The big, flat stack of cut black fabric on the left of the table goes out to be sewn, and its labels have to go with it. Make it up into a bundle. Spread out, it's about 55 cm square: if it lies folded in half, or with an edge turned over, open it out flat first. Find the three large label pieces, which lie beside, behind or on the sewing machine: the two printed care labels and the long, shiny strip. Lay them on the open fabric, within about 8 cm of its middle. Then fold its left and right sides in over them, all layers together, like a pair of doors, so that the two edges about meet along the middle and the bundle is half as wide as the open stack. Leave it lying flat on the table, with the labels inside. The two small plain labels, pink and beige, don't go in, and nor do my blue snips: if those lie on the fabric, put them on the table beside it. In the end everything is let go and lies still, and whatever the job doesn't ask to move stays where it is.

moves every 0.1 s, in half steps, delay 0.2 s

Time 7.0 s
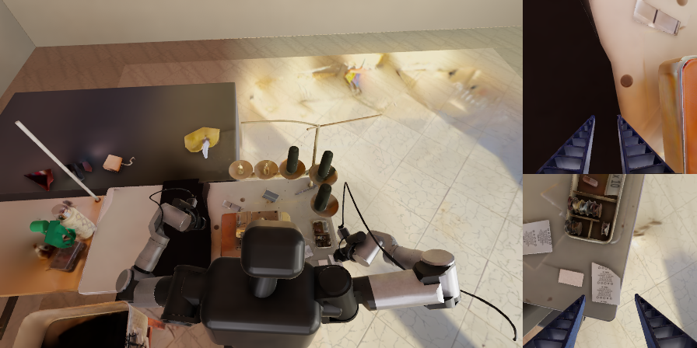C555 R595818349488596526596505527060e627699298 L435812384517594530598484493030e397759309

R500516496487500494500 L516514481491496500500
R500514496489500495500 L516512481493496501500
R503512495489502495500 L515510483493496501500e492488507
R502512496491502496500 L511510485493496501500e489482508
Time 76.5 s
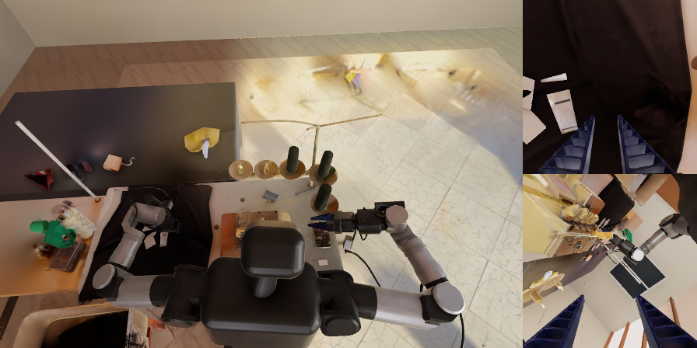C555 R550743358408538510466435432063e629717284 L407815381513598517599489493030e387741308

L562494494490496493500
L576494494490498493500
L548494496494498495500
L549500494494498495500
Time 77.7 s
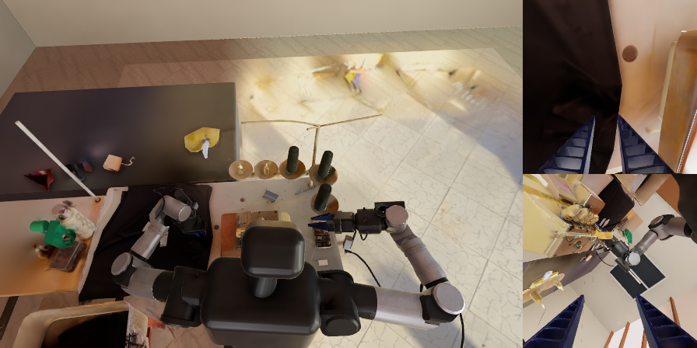C555 R550743358408538510466435432063e629717284 L437818376523597503597477501030e394750319

L512510497496498498500
L512508499
L509506500
L509506500
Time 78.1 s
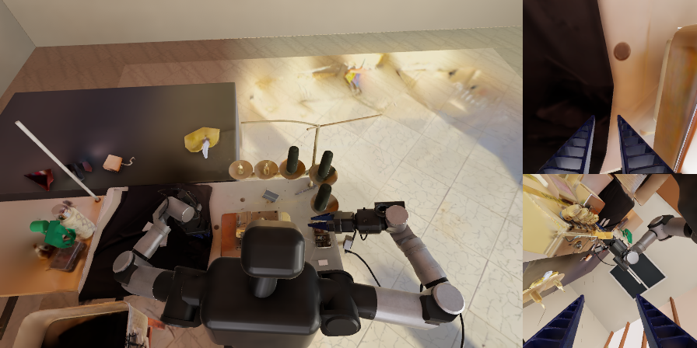C555 R550743358408538510466435432063e629717284 L440820375524597501597476502030e395750320

L510506498498498499500
L509506500
L504502502
hold
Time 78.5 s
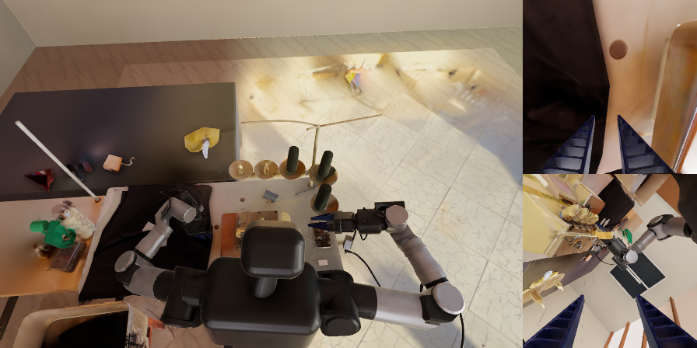C555 R550743358408538510466435432063e629717284 L442822375525597500597475503030e396751320

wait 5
L502514501
L504528502
L504524497
L502518496
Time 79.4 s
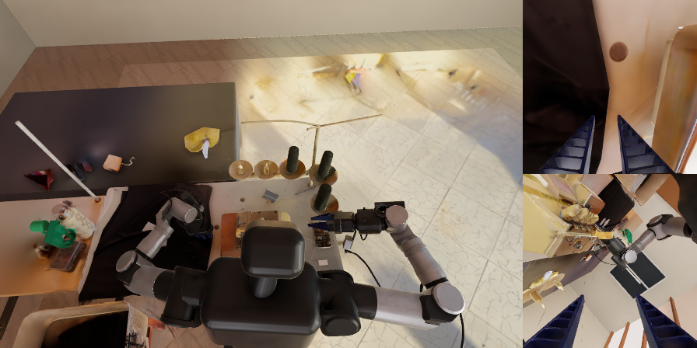C555 R550743358408538510466435432063e629717284 L443824375524597501597476503030e397752320

L503518499
L504520497
L503516499
L501510498
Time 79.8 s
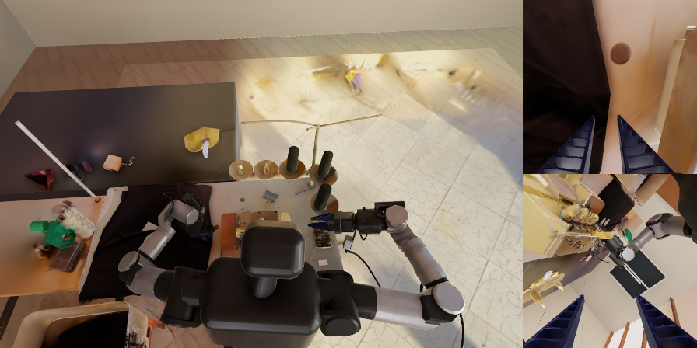C555 R550743358408538510466435432063e629717284 L443828375524597501597476503030e398754320

L501510498
L501514498
L502512496
L502510496500500500470
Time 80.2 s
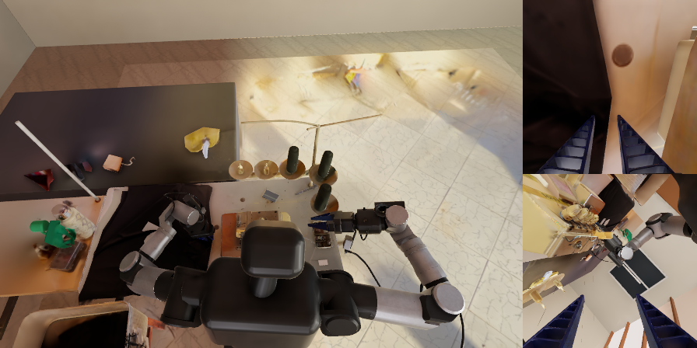C555 R550743358408538510466435432063e629717284 L443830376524597501597476503030e398755320

L502510496500500500470
L504508495498502499484
L500506496498500499490
L500504496498500499490
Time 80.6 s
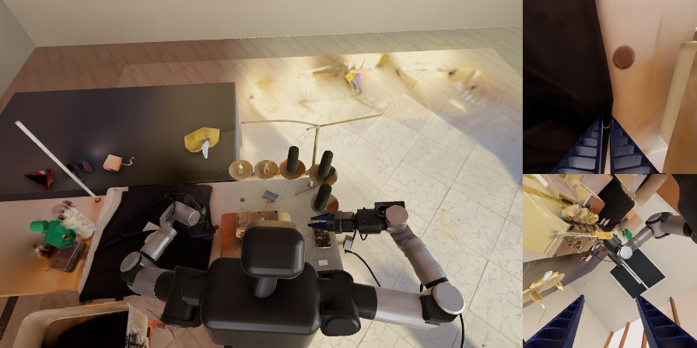C555 R550743358408538510466435432063e629717284 L443830376524597501597476503010e399755320

L501504494498500499490
L500504496
L500504496
L500504496
L500504496
L500504496
L500502496
L500502496
L500504496
L500504496
L496462494
L494422495
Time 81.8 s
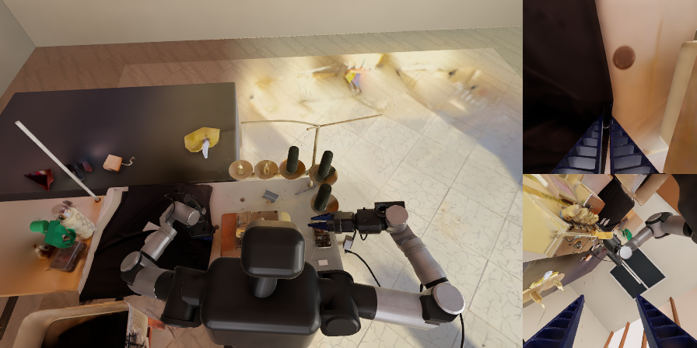C555 R550743358408538510466435432063e629717284 L443831376525597501597475503010e398754320

L479402501501500498490
L468404503502500496490
L451412501
L440420501501500498490
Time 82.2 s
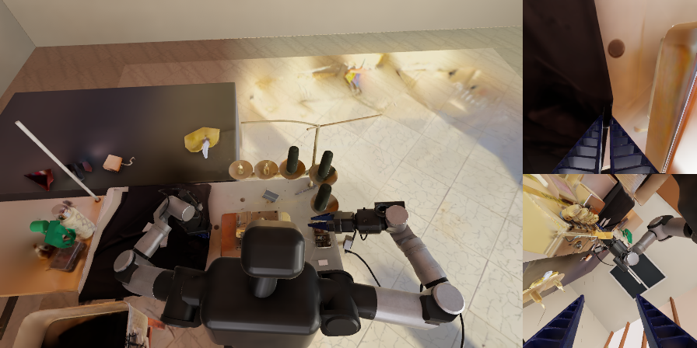C555 R550743358408538510466435432063e629717284 L440814375526596500596474504010e394747320

L428430502502500496490e464430478
L420438500e465426475
L420456500
L428472502501498498490
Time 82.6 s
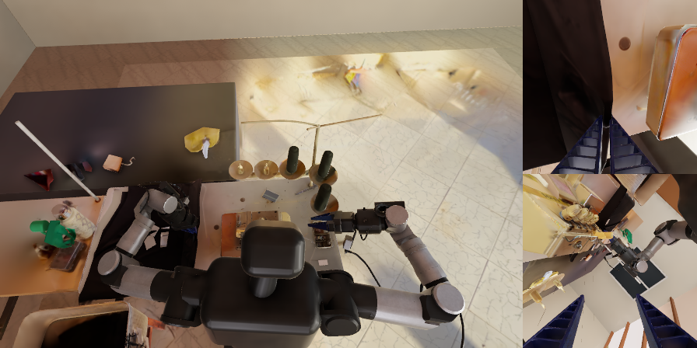C555 R550743358408538510466435432063e629717284 L426799374528596500596472503010e388736316

L440480501
L436488501501496498490e490468484
L431496501502496496490e491468487
L434500500
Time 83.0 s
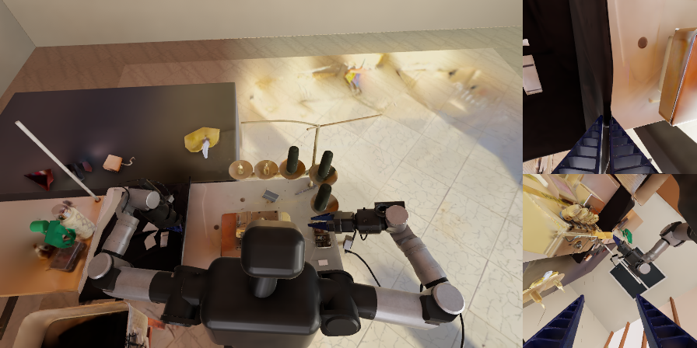C555 R550743358408538510466435432063e629717284 L413795374530595500595470504010e385729313

L437510501501494498491
L435518502501494498491
L440520501501492498491
L445528500501494498491
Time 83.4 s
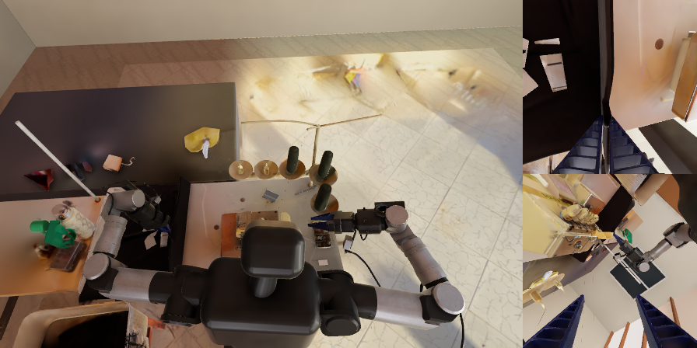C555 R550743358408538510466435432063e629717284 L399798373531595501595469506010e384727312

L443538500501494498491
L449536500501494498491e506510511
L457542502e508514517
L460550501501496498491
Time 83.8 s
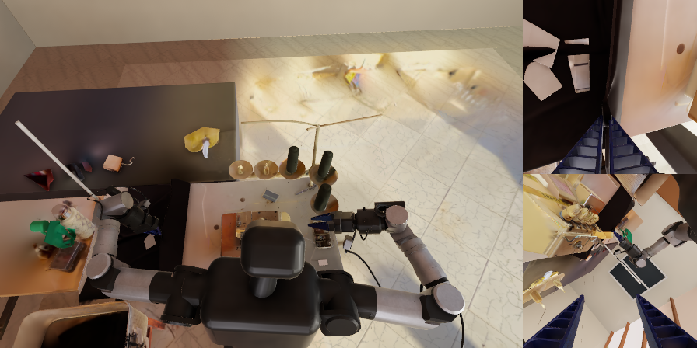C555 R550743358408538510466435432063e629717284 L388805373532595502594468510010e385730313

L464550501
L479526501
L488522503
L488526503
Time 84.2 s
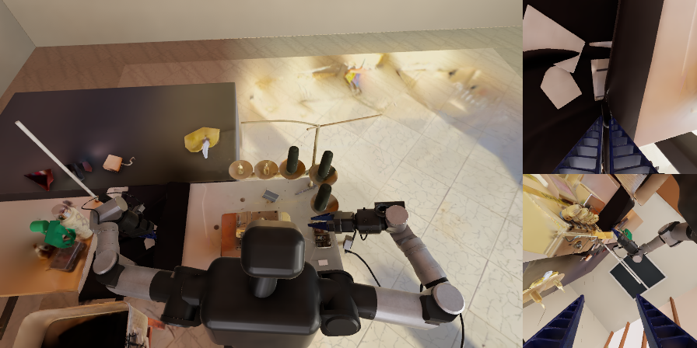C555 R550743358408538510466435432063e629717284 L381814372533594503594467512009e387734317

L488528503501498498491
L492522503
L494518504
L495514502
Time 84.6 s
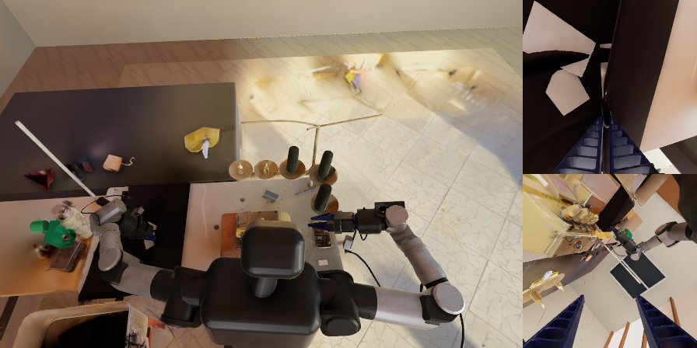C555 R550743358408538510466435432063e629717284 L379819372534594503593466513009e389737320

L495512502
L495512502
L495512502
L495510502
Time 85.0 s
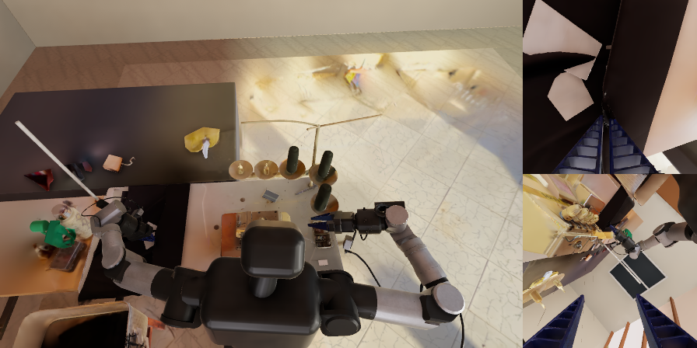C555 R550743358408538510466435432063e629717284 L378822372534594504593466513009e391738322

L496508503
L498504504503502499519
L498500504503502499519
L498498504500500500515
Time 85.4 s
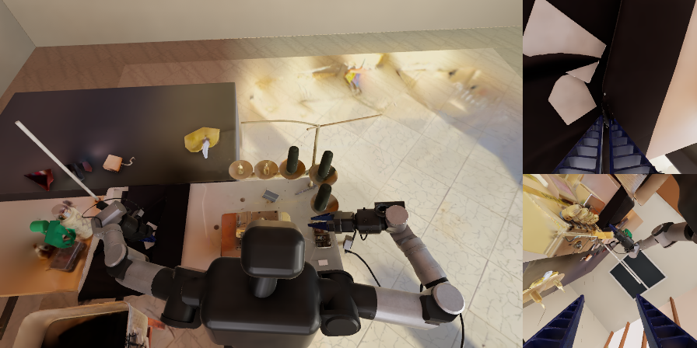C555 R550743358408538510466435432063e629717284 L377824372534594504593466512013e392739324

hold
hold
hold
hold
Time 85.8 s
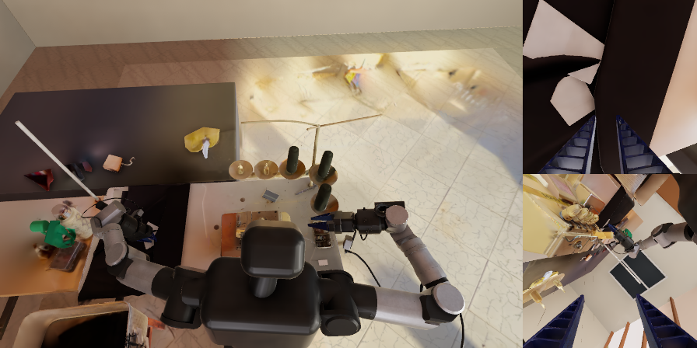C555 R550743358408538510466435432063e629717284 L377823373534594504593466512027e392739325

hold
hold
hold
hold
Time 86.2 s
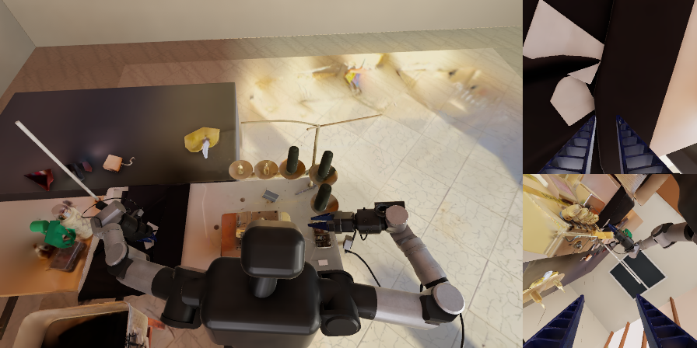C555 R550743358408538510466435432063e629717284 L377823373534594504593466512027e392738325

hold
L480464500501500503500
L461428497500500504500
L437444501503500517500
L429482504508502526500
L436500499506502525500
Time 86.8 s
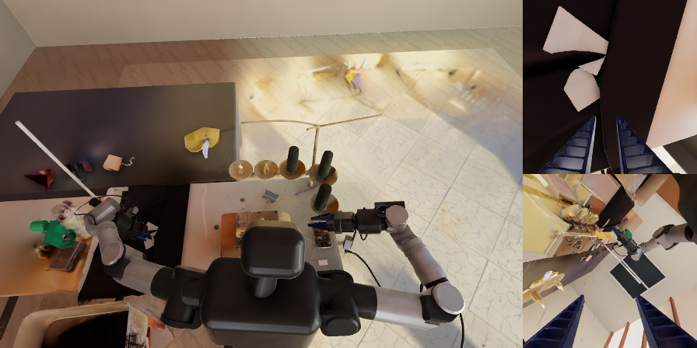C555 R550743358408538510466435432063e629717284 L370814373529596505595471511027e390734323

L435498498504502524500
L431498501505502527500
L438498500506502525500
L439500498505502527500
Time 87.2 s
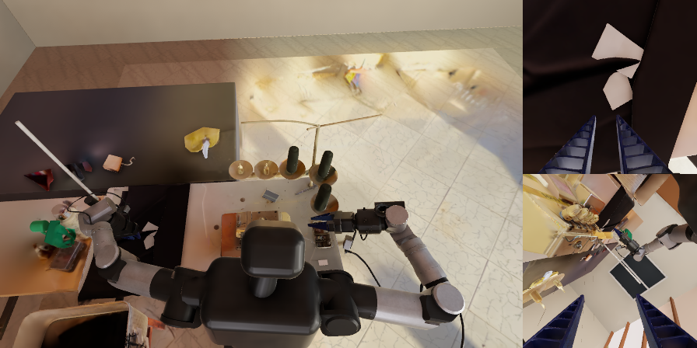C555 R550743358408538510466435432063e629717284 L356814373511599508599489509027e387731320

L430498498504504529500
L439496498504504524500
L439496498504502524500
L431498496506502529500
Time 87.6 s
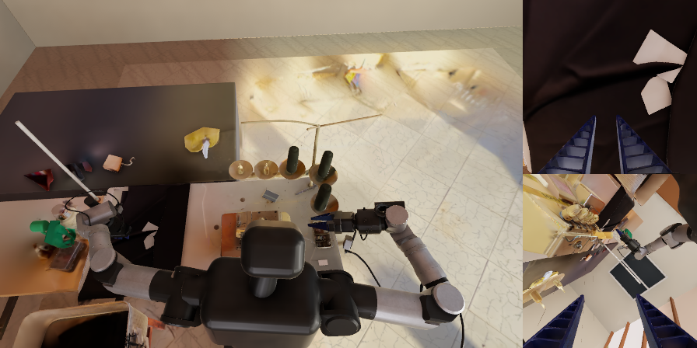C555 R550743358408538510466435432063e629717284 L343814373493599512600507506027e386730315

L442498497504502524500
L443500493504504524500
L431498496506504529500
L444500491502502523500
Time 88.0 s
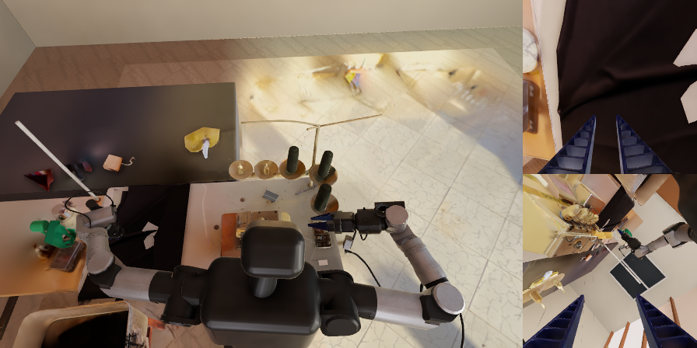C555 R550743358408538510466435432063e629717284 L331813373475595517597525505027e384729312

L449506491502502523500
L442508492505504527500
L451512488505504522500
L465516490503502517500
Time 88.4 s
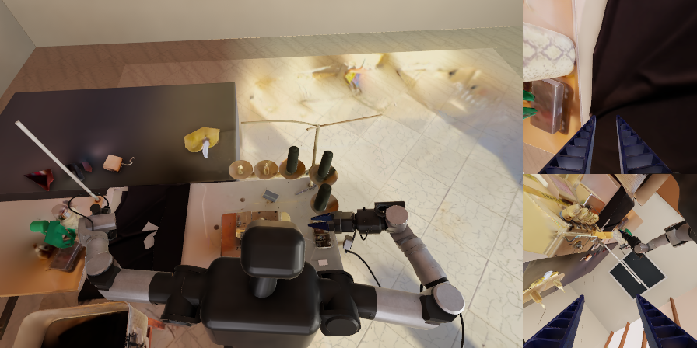C555 R550743358408538510466435432063e629717284 L318814372457588520590543504027e384729310

L474520490502502514500
L480520491502502510500
L482514491500502509500
L484512492501500507500
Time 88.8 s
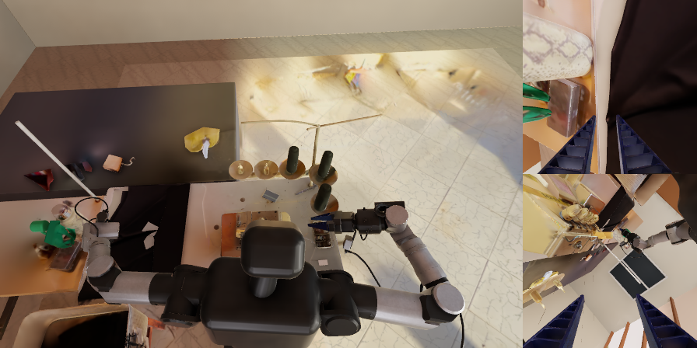C555 R550743358408538510466435432063e629717284 L312817371449583523585552503027e384732308

L487510494502500505500
L486508496502500505500
L487508494501500507500
L489508495502500505500
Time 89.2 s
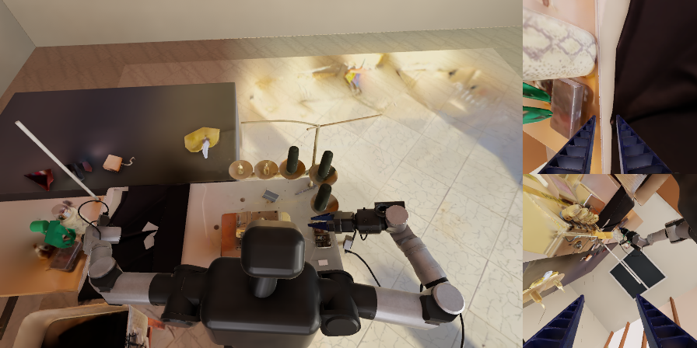C555 R550743358408538510466435432063e629717284 L309819370445580524583556503027e384734307

L492506498500500504500
L493504497
hold
hold
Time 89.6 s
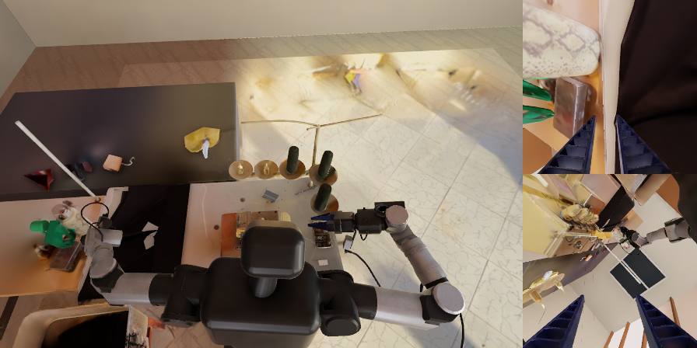C555 R550743358408538510466435432063e629717284 L308820369442578524581559503027e385735308

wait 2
L496514498
L495528497
L497522496
L496516500501500498500
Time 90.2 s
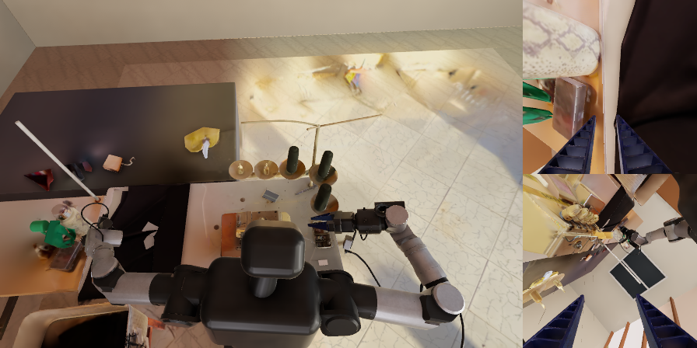C555 R550743358408538510466435432063e629717284 L307823369442578524581559503027e386737309

L495518502
L496522498
L496512498
L498510499
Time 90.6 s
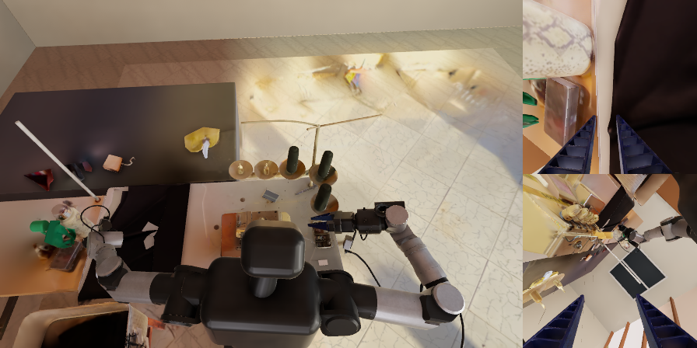C555 R550743358408538510466435432063e629717284 L306827369443578525581558503028e387741311

L500510500
L498508499
L500508500500502500490
L500510500500502500490
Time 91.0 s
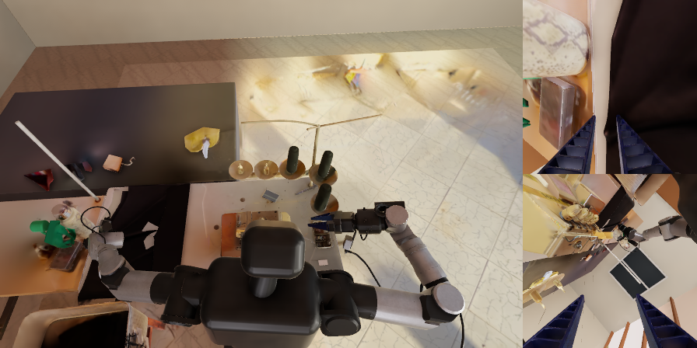C555 R550743358408538510466435432063e629717284 L306829369443578525581558503028e389743312

L499506497500500500494
L500502496
L500506496500500500481
L500508496499500502481
